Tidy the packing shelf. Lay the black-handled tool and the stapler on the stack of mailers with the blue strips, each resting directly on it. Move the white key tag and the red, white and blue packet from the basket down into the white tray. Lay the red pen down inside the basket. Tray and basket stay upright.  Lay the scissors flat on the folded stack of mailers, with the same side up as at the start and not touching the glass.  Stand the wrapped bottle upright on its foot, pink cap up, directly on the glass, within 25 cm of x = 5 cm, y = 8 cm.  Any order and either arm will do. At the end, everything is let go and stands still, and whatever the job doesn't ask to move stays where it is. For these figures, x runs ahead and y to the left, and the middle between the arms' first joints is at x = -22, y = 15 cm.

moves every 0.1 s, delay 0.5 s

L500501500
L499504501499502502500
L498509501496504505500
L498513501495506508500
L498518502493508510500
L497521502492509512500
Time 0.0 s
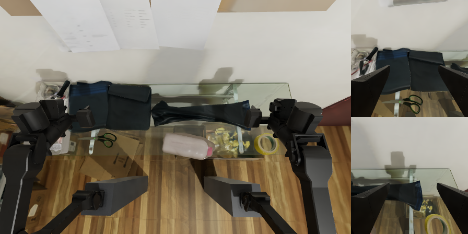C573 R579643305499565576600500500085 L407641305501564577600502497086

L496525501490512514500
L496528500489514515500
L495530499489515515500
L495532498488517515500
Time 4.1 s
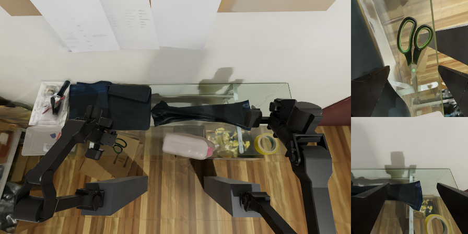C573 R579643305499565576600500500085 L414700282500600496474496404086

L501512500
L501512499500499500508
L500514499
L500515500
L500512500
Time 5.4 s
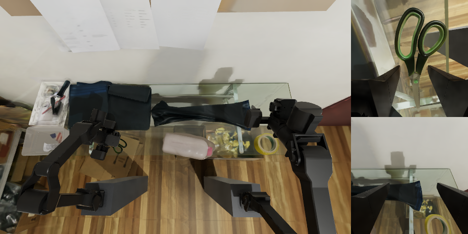C573 R579643305499565576600500500085 L414710282500600496476497403041

L500494500
L500488501
L500485500
L500485500
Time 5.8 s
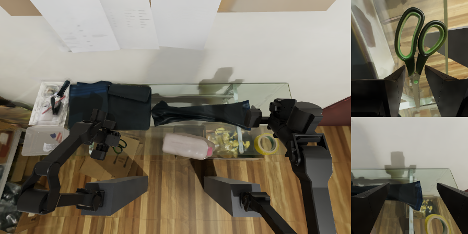C573 R579643305499565576600500500085 L414710282500600496476496403030

L500490501
L500490500
L500488500
L500485501
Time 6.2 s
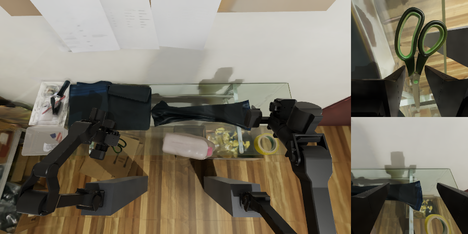C573 R579643305499565576600500500085 L414707282500600496476496403030

L500484500
L500490501
L500496500
hold
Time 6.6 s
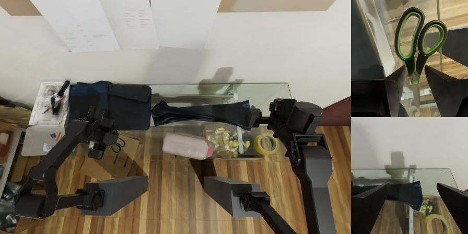C573 R579643305499565576600500500085 L414703282500600496476496403030

hold
hold
L501500503
L506498512500497500490
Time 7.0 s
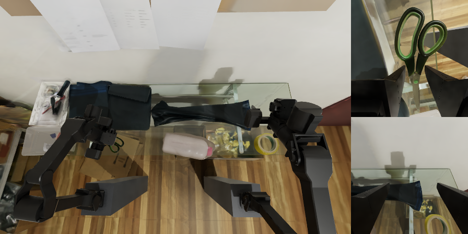C573 R579643305499565576600500500085 L414698282500600496476496403030

L512496524500494500490
L518495534500491500490
L523496541500489500490
L528499544500488500490
L531503543500488500490
L532506540500488500490
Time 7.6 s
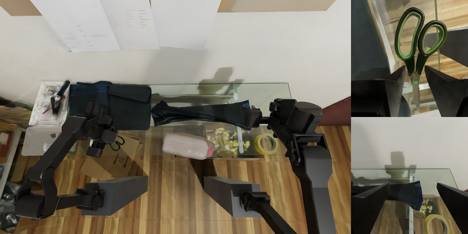C573 R579643305499565576600500500085 L416698285500600496479496402030

L531508535500488500490
L528509529500490500490
L522509520500493500490
L514506512500495500490
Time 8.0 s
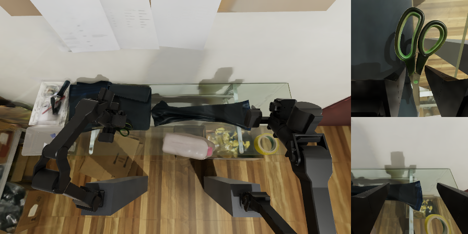C573 R579643305499565576600500500085 L425697302500600496494496400030

L506502505
hold
hold
hold
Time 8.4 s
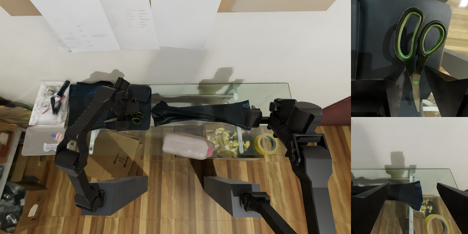C573 R579643305499565576600500500085 L437701315500600496509496400030

hold
L500506500
L500512500
L500511499
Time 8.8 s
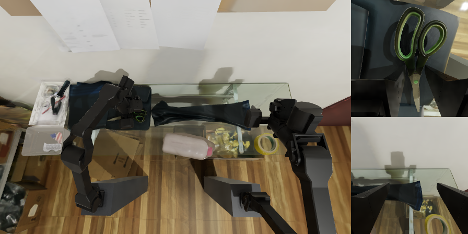C573 R579643305499565576600500500085 L439702317500600495512496401030

L500508500
L500506500
L500504499500501500516
L499501499500500500516
L500500499500500500515
hold
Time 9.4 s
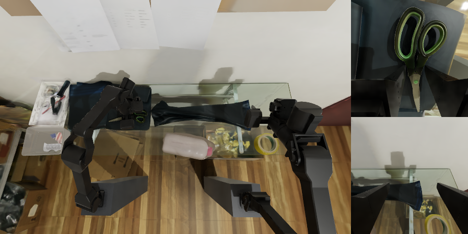C573 R579643305499565576600500500085 L439706317500600495512496401030

hold
hold
hold
hold
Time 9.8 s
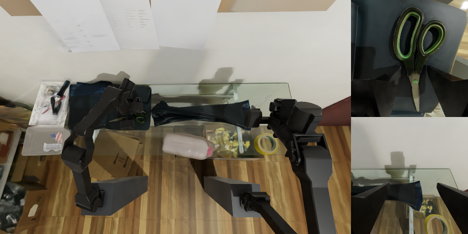C573 R579643305499565576600500500085 L439707317500600495511496401046

L500495500
L501488501
L500484500
L500486500
L500487500
L499485501
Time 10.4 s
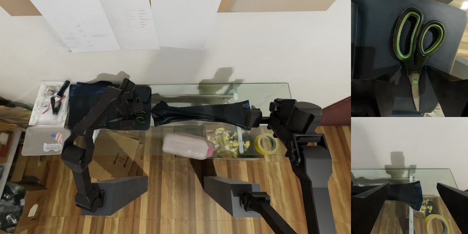C573 R579643305499565576600500500085 L439707317500600496511496401045

L500484500
L500486500
L500492500
L500497501
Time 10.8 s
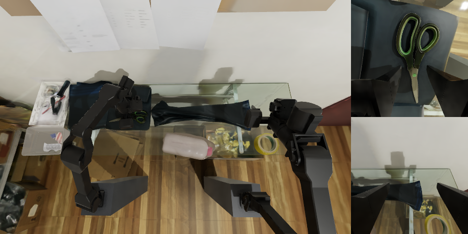C573 R579643305499565576600500500085 L439702317500600495511496401045

hold
hold
hold
hold
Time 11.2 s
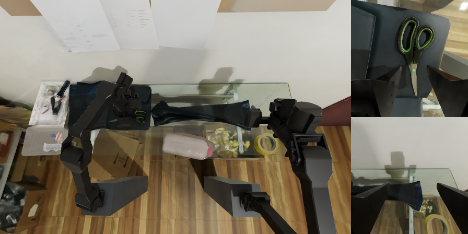C573 R579643305499565576600500500085 L439696317500600496511496401045

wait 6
L495500502500498500500
L484500509501492499500
L466499518502483498500
L447499525503474498500
L431499528504468498500
L417499526504463497500
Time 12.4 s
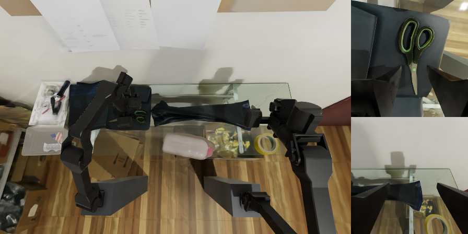C573 R579643305499565576600500500085 L439696317500600496511496401045

L406499521505460497500
L398498513505458497500
L394498504506457497500
L396498494506458497500
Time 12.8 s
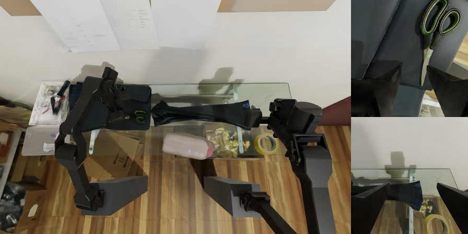C573 R579643305499565576600500500085 L423696325502600499537498407045

L403499486505461497500
L413499481505466498500
L428498479505472499500
L447499481504479499500
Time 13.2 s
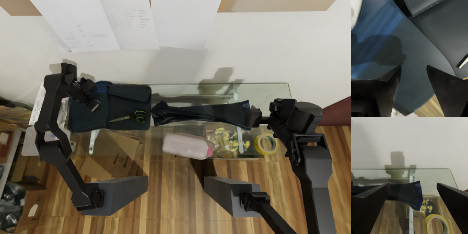C573 R579643305499565576600500500085 L385696332504600507581501441045

L469499488502487499500
L488499496501495499500
hold
hold
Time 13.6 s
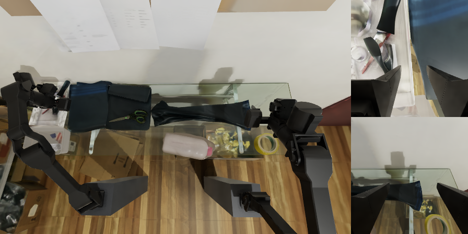C573 R579643305499565576600500500085 L347695326500599515600501490045

hold
hold
L498505500501501500494
L496511500503502499494
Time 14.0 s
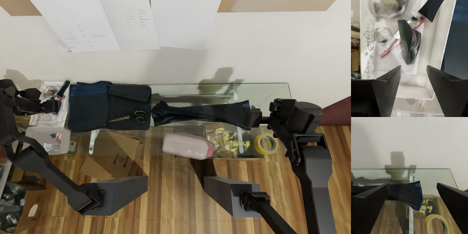C573 R579643305499565576600500500085 L336695322498598518600500507045

L495514499504502498500
L496508499
L497508500502501500496
L497510501503501500500
L496514500503501499500
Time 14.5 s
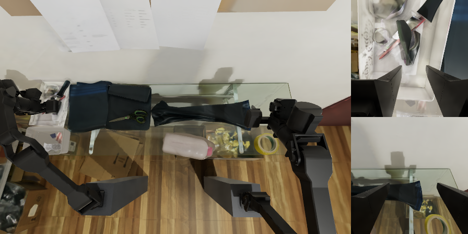C573 R579643305499565576600500500085 L336697322499598519600500505039

L496514501
L499513503
L500515504
L500509502
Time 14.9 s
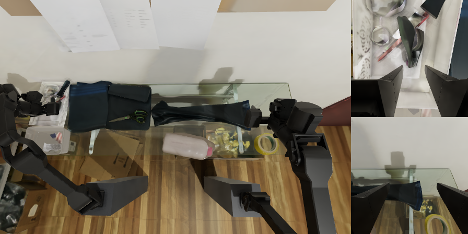C573 R579643305499565576600500500085 L334701322501597522600498504035

L500503501
hold
L500499499500500500467
L500499499500500500467
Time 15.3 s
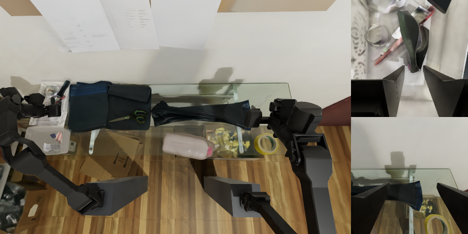C573 R579643305499565576600500500085 L333706322502597525600498503032

L500500500500500499475
L500499500500500500476
L500499500500500500476
L500494498
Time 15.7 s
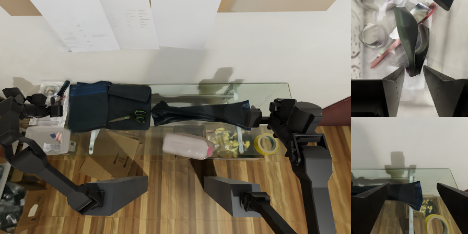C573 R579643305499565576600500500085 L334708323502597525600498502029

L499488496
L500485496
L500486497
L500487497
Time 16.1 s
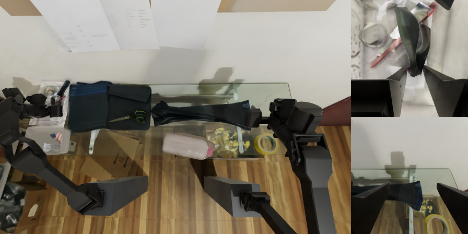C573 R579643305499565576600500500085 L333708323502597524600497503025

L500487497
L500485497
L501487497
L501487497
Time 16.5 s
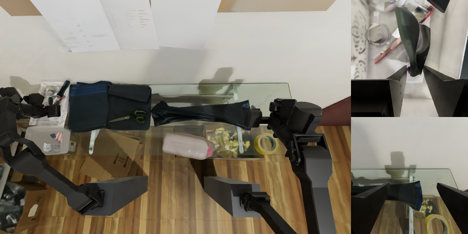C573 R579643305499565576600500500085 L333704321502597524600497503025

L500486497
L500484497
L500487497
L501493499
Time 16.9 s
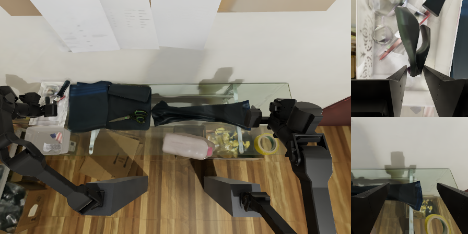C573 R579643305499565576600500500085 L333699320502597524600497503025

hold
hold
hold
hold
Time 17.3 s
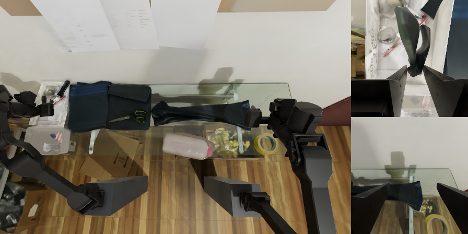C573 R579643305499565576600500500085 L333694319502597524600497503025

hold
L504500501
L515500504500501500490
L531501508500502500490
L546502509500503500490
L557503507
L565505503500503500490
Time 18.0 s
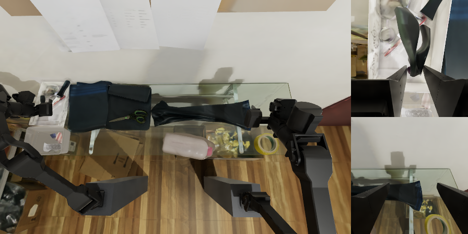C573 R579643305499565576600500500085 L333693318502597524600497503025

L567507497500503500490
L567509490499503500490
L564511485499503500490
L557511482500503500490
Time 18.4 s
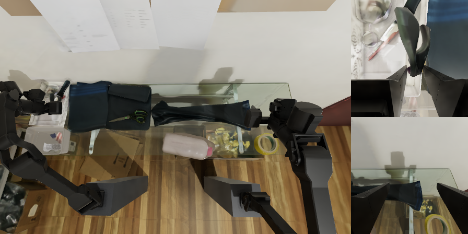C573 R579643305499565576600500500085 L347693321503597524600497500025

L546511481
L534508483500502500490
L520505489
L507502495
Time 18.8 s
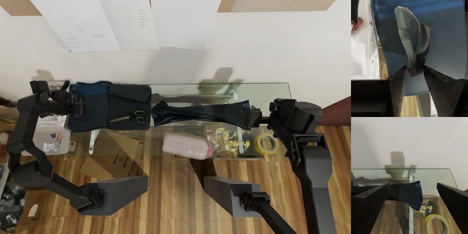C573 R579643305499565576600500500085 L374695320504597524600497495025

hold
hold
hold
hold
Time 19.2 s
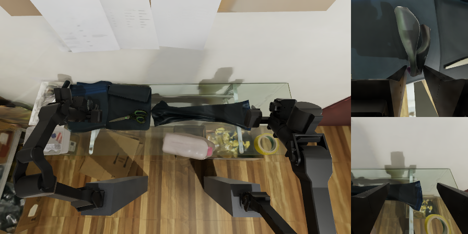C573 R579643305499565576600500500085 L391698313504597524600498492025

L500506500
L500511501
L501512500
L500509499
L500505499500500500514
L500502500500500500513
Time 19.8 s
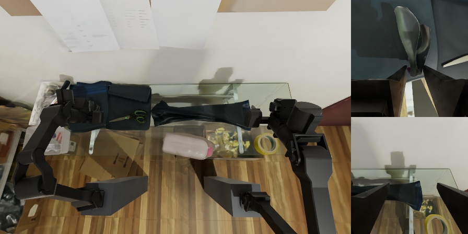C573 R579643305499565576600500500085 L392698313504597524600498491025

L500501499500500500512
hold
hold
hold
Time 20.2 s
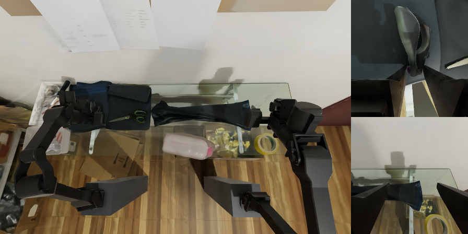C573 R579643305499565576600500500085 L392702313504597524600498492025

hold
hold
L500494500
L500488500
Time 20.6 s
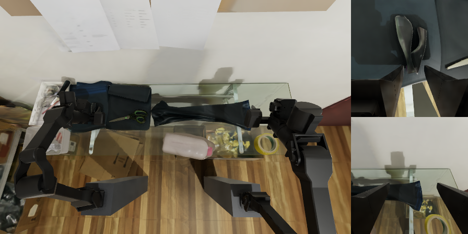C573 R579643305499565576600500500085 L392702313504597525600498492036

L500486500
L500486500500500500505
L500485501500500500505
L500485501
L500486500
L500485500
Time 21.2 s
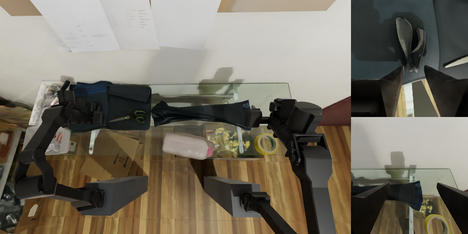C573 R579643305499565576600500500085 L392699312504597524600498492036

L500486500
L500491500
L500498500
hold
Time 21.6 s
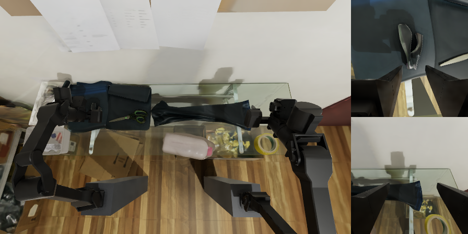C573 R579643305499565576600500500085 L392694313504597524600498492040

hold
hold
hold
L498499504501501500500
